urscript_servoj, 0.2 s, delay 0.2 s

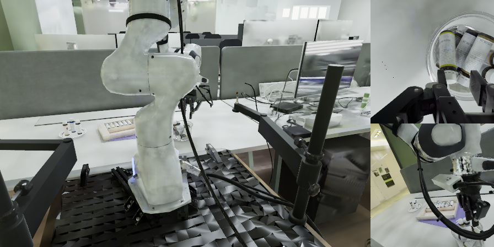R joints -16 22 -14 -129 12 138 -1, 424 -249 113, -14 13 -98, 65 76 1, 26. Camera -618 106 525, 88 -29 -38, -31 -95 0
servoj([-0.2857, 0.3765, -0.2487, -2.2474, 0.2143, 2.4127, -0.0215])
rq_move(174)

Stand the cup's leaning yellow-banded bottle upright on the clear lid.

servoj([-0.2613, 0.3744, -0.2714, -2.2475, 0.1942, 2.3890, -0.0042])
rq_move(173)
